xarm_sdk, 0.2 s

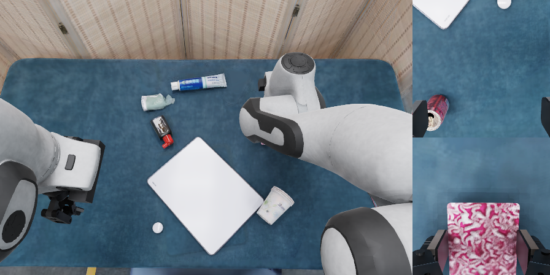R 618 -169 37, 0 0 -100, 12 -99 0, 52. L 338 246 313, 2 1 -100, -100 2 -2, 85. Camera 230 -7 868, 38 4 -93, 7 -100 -1
right.set_servo_cartesian([617.9, -168.7, 37.1, 179.8, -0.1, 7.1])
right.set_gripper_position(518)
left.set_servo_cartesian([337.6, 245.8, 312.5, -178.7, 0.4, -91.3])
left.set_gripper_position(849)

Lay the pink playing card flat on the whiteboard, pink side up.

right.set_servo_cartesian([590.3, -148.1, 67.9, 179.9, -0.1, 6.8])
right.set_gripper_position(412)
